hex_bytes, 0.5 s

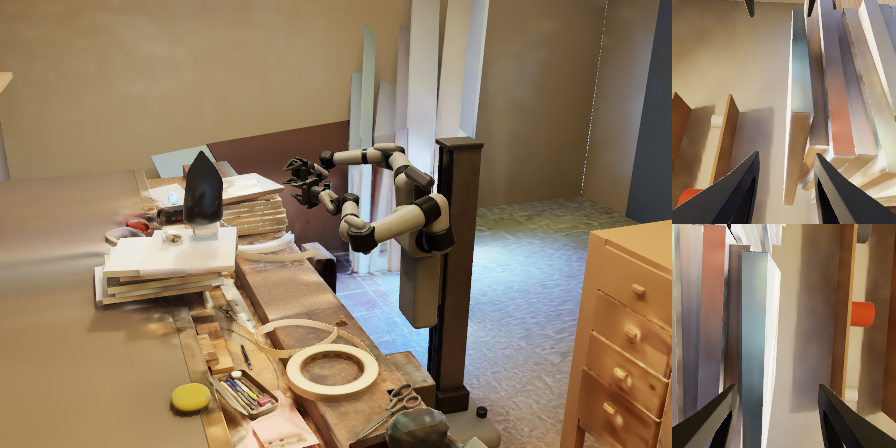R -195 688 2426, -70 3 -71, 1 -100 -6, 49. L -153 700 2285, -82 1 57, 2 100 2, 35. Base. Camera 913, 0 34 94, 100 0 0

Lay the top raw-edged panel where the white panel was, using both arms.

7FB72C78C7BE89B87B71F86E84E8358127F9831991800800800
